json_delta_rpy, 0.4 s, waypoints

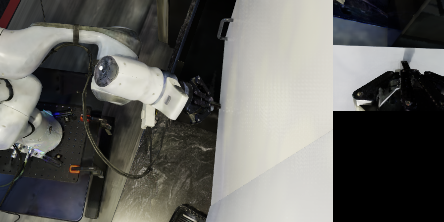R 606 37 504, 75 8 -65, -10 99 0, 0. Camera 519 -290 1517, -4 28 -96, 99 13 0

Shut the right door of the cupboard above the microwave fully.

{"arm": {"position": {"x": 43.3, "y": -1.3, "z": 3.5}, "rotation": {"roll": 0.0, "pitch": 0.2, "yaw": -4.1}}}
